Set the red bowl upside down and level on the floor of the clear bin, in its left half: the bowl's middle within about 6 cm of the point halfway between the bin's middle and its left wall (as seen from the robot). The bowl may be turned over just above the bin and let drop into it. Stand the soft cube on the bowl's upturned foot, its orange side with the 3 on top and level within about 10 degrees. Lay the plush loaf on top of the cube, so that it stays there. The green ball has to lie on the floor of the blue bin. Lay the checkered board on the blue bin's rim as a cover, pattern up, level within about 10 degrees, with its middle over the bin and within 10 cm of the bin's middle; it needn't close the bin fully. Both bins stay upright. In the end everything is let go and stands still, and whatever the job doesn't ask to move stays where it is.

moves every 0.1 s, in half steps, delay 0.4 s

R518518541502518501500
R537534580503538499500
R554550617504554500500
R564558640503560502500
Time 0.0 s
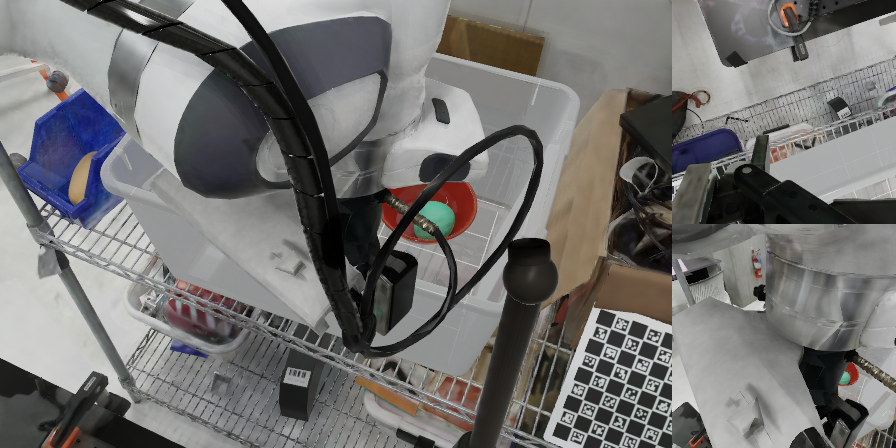C553 R495624321490599496426495567089e416538242

R570560650503562502500
R573558652502564504500
R572556654503566502500
R572552654503566502500
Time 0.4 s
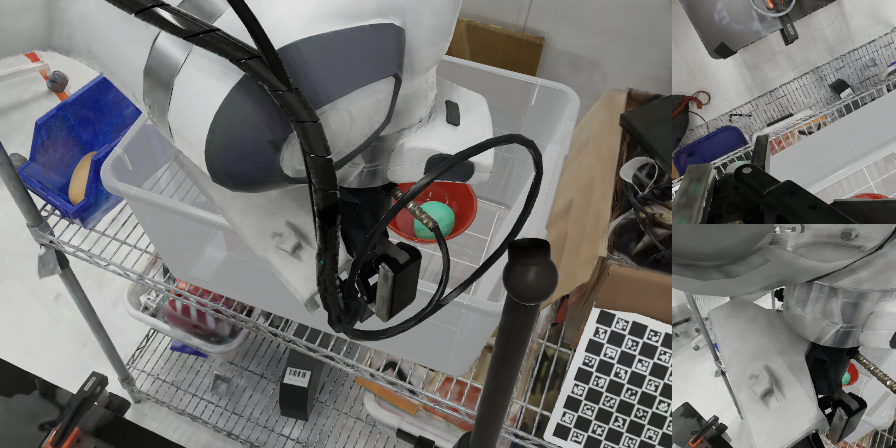C553 R499629329490600500438494579089e420538248

R573552652505566503500
R571554651505566503500
R571560648505566503500
R570566645506566501500
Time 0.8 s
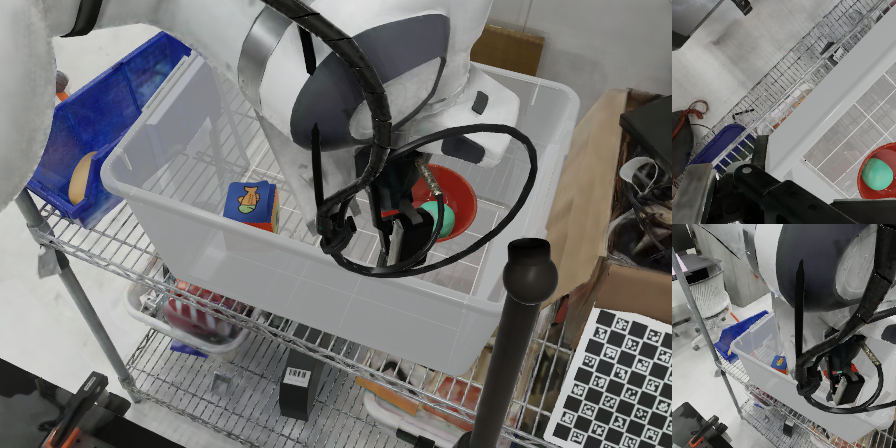C553 R508638349491599505466492594089e431542264

R568574642506566501500
R565580638504566500500
R565586631504566500500
R564592628506566501500
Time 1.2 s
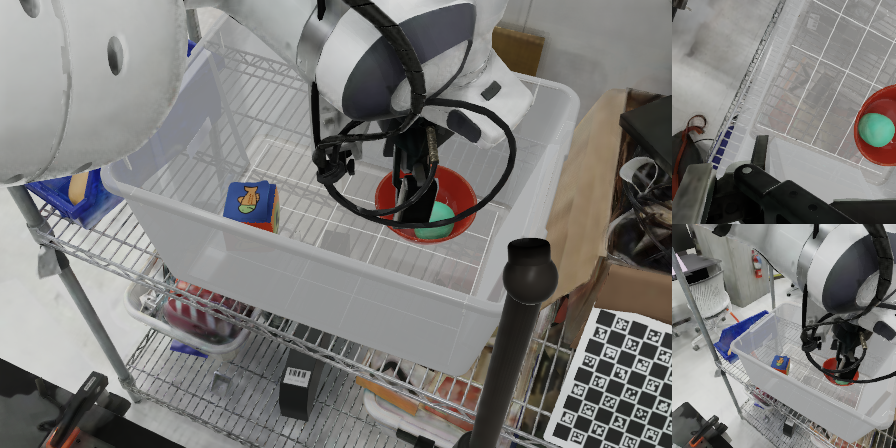C553 R517647369493599510498490599089e440549279

R563600623506566501493
R563606618506566501493
R560612612505564499491
R557614608505562499500
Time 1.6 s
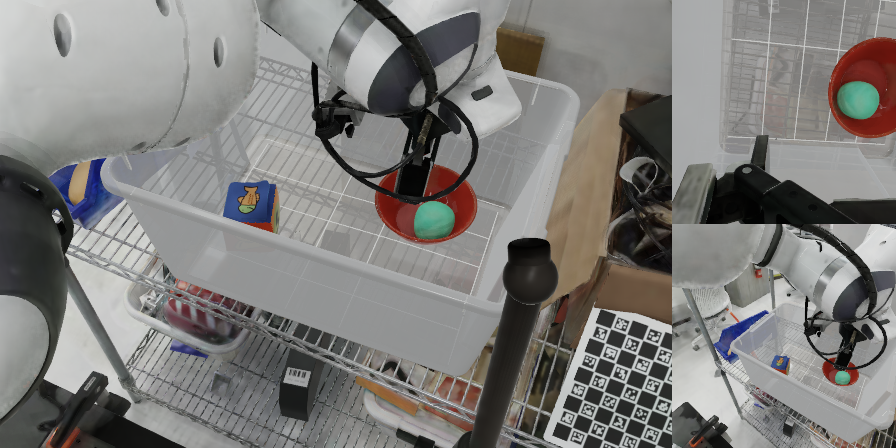C553 R524660386497599514530488595089e448560292

R552602598505556499495
R545588589506548497500
R539562572506536497500
R531540558505526499500
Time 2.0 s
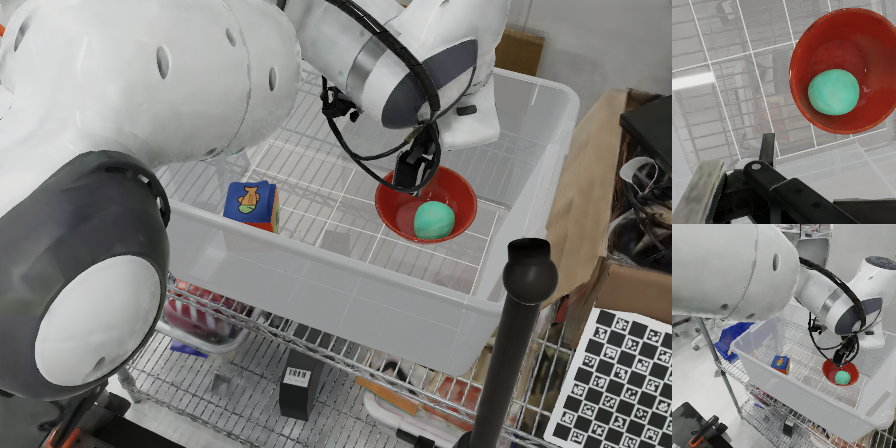C553 R530674399501599516556486582082e453574303

R522516541505518499500
R516502528503512499500
R509494519503508499500
R505492515
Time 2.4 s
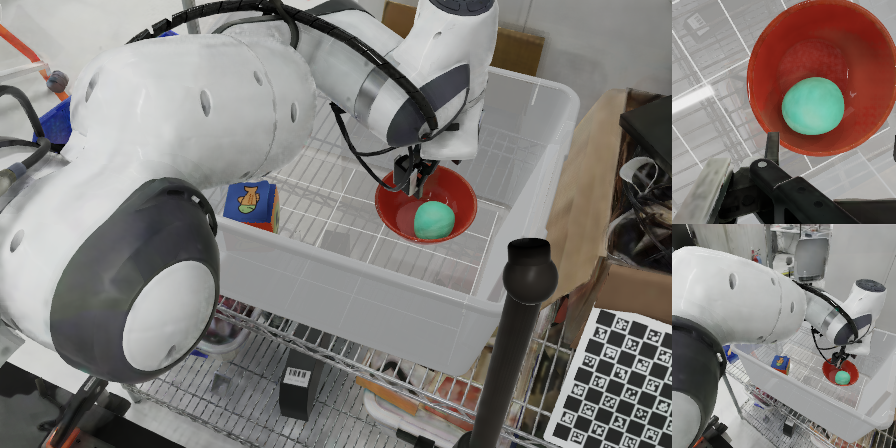C553 R536690410506599516575485565077e456592312

R503494511
R503496511
R500498507
hold
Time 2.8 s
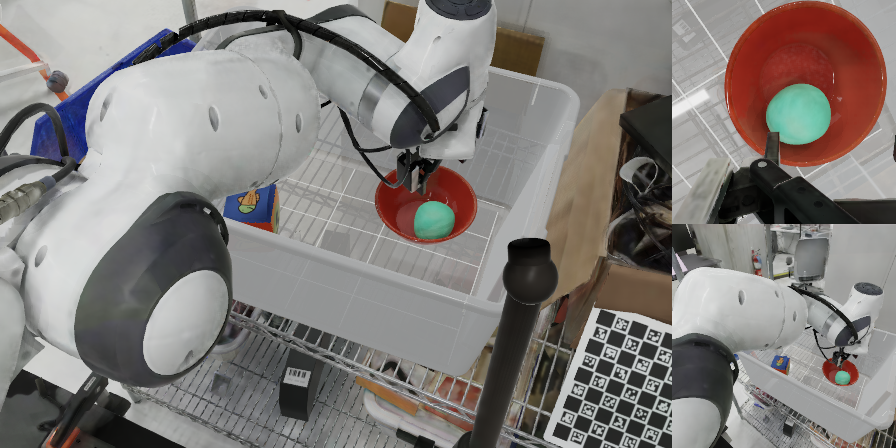C553 R538692413508598517578483561077e457597313

hold
hold
hold
hold
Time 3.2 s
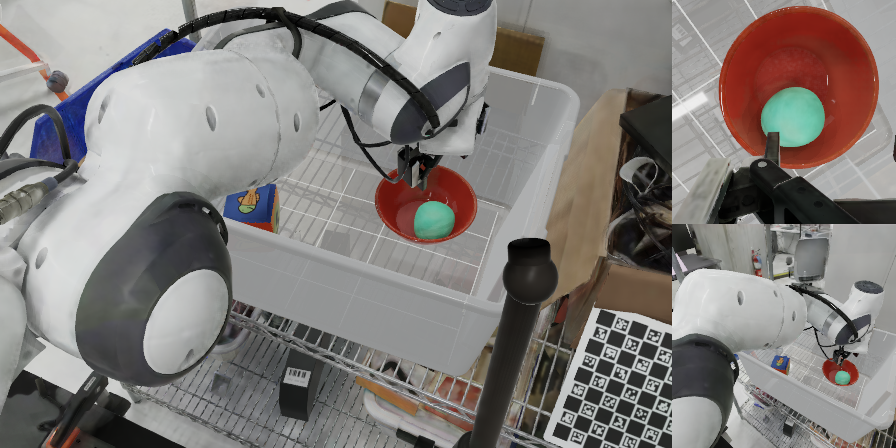C553 R538691414508598518578483560077e457598314

hold
hold
R496530486495506504500
R495560474493514508500
